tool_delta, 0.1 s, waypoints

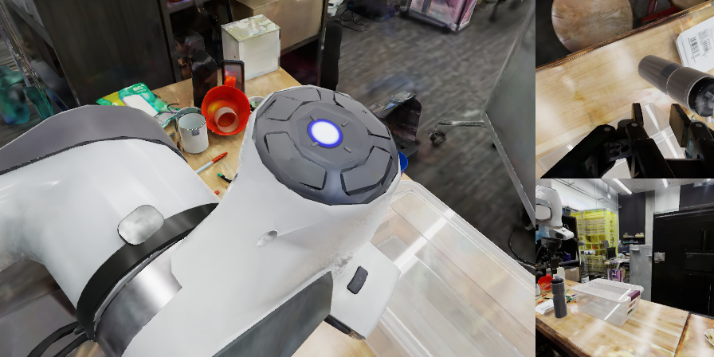R 6 445 233, -7 96 28, -18 -28 94, 32. Camera 772, 0 73 68, 100 0 0

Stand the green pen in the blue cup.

R507546499496496524501
